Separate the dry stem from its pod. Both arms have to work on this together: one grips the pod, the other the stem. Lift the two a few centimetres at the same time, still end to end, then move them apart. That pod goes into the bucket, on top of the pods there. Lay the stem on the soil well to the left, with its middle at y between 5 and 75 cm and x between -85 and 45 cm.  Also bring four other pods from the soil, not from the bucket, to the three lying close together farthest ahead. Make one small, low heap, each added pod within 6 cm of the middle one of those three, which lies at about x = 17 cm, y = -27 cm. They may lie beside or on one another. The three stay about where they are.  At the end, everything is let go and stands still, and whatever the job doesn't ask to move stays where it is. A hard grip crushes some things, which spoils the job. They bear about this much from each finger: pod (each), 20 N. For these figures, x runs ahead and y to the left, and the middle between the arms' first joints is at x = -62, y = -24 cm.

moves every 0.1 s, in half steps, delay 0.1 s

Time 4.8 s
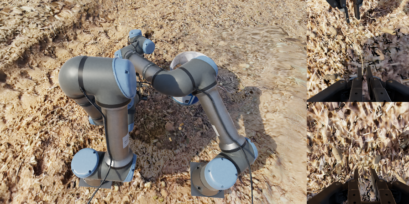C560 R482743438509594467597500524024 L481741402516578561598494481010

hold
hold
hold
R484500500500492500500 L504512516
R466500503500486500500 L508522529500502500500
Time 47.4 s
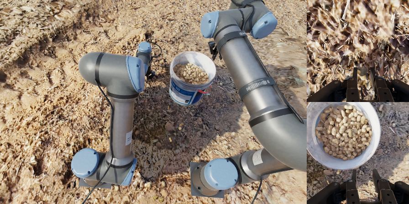C560 R578654403500600501599500511030 L489753441500600501600500494024

L500506498
L500506498
L500506498
L500504498
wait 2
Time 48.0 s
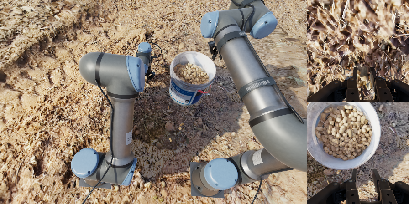C560 R578654403500600501599500511030 L489753441500600500600500494024

hold
L500502500500500500486
L500500500500500500486
L500500500500500500486
hold
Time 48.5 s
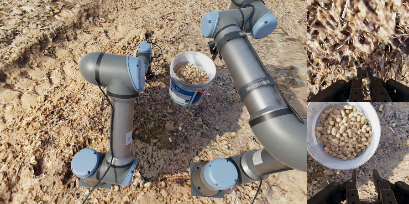C560 R578654403500600501599500511030 L489753440500600500600500494010

L500478500
L500456500
L500440502
L500440502
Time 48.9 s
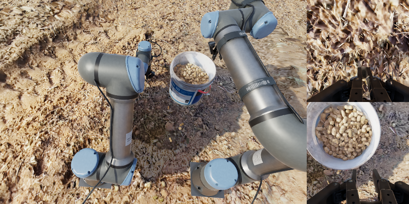C560 R578654403500600501599500511030 L489749440499600500600500494010

L500462502
L500480502
L501496504
L501496504
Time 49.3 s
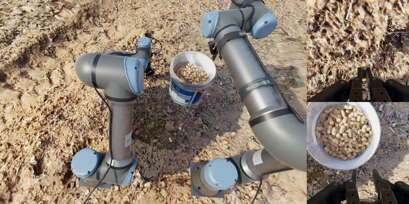C560 R578654403500600501599500511030 L489744440500600500600500494010

L500496502
hold
hold
hold
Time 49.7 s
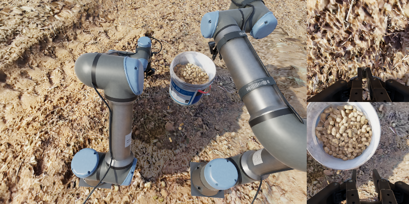C560 R578654403500600501599500511030 L489743440500600500600500494010

hold
L513498510500496498500
L527494521500492498500
L556490545499484496500
L574492557499478496500
L595494574499472494500
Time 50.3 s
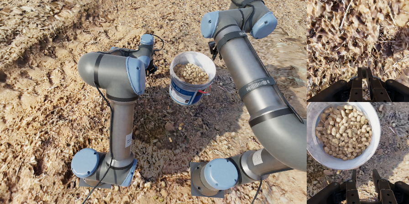C560 R578654403500600501599500511030 L495741446501600501600499500010

L601498577497470492500
L604506581497470492500
L599514578497470494500
L574536557497478496500
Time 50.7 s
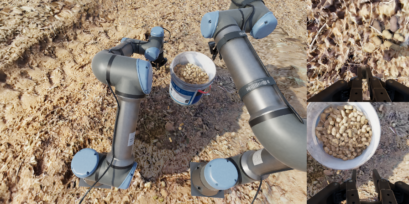C560 R578654403500600501599500511030 L513740460505600501598495519010

L549552538497484496500
L520556515498494498500
L511546507
L502528500
